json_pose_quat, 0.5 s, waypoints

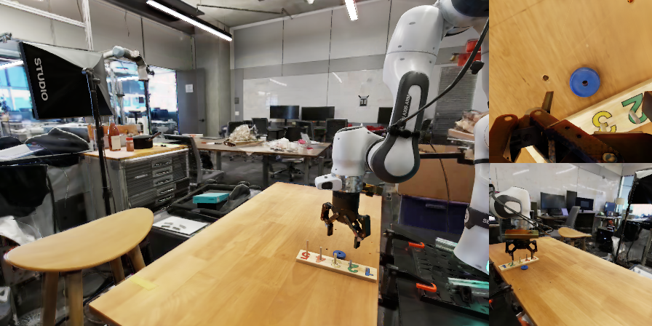R 347 77 55, -1 0 -100, -91 41 1, 84. Camera 253 824 443, 50 -84 -20, -86 -51 0
{"arm": {"position": [0.347, 0.077, 0.055], "rotation": [0.005, 0.543, -0.840, -0.001], "gripper": 0.084}}

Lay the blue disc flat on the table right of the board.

{"arm": {"position": [0.354, 0.075, 0.024], "rotation": [-0.005, 0.641, -0.768, 0.001]}}
